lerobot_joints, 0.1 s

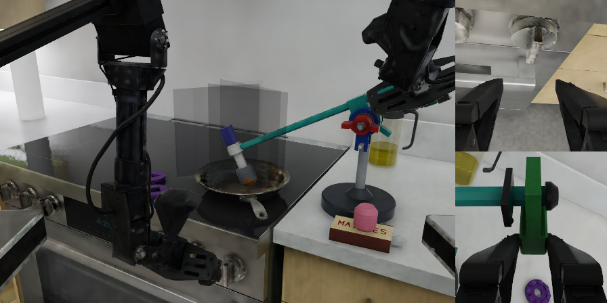R joints 17 14 52 60 -60 -50, 402 -341 253, 78 -56 -30, -39 -79 46, 22. L joints -34 69 26 5 -60 -9, 351 46 -69, 62 -49 -61, -51 -84 17, 44. Camera -290 7 397, 94 0 -33, 0 -100 0
{"right_j1.pos": 16.5, "right_j2.pos": 13.7, "right_j3.pos": 51.9, "right_j4.pos": 60.3, "right_j5.pos": -60.4, "right_j6.pos": -49.9, "right_grip.pos": 28, "left_j1.pos": -34.2, "left_j2.pos": 69.5, "left_j3.pos": 26.2, "left_j4.pos": 5.0, "left_j5.pos": -59.7, "left_j6.pos": -9.4, "left_grip.pos": 57}

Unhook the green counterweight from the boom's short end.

{"right_j1.pos": 16.2, "right_j2.pos": 13.3, "right_j3.pos": 52.3, "right_j4.pos": 60.2, "right_j5.pos": -60.3, "right_j6.pos": -49.9, "right_grip.pos": 11, "left_j1.pos": -34.2, "left_j2.pos": 69.5, "left_j3.pos": 26.2, "left_j4.pos": 5.0, "left_j5.pos": -59.7, "left_j6.pos": -9.4, "left_grip.pos": 57}
